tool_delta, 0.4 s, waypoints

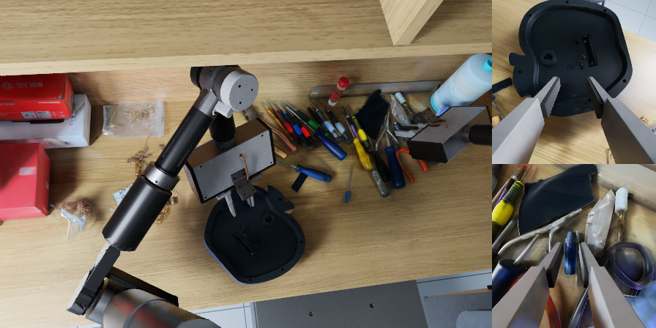R 462 786 404, -33 84 43, 79 0 61, 18. L 69 723 194, 25 87 -42, -86 0 -52, 32. Camera 804, 10 93 36, 99 -11 0

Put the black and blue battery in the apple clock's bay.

R500500500500500500489 L500500500500500500499
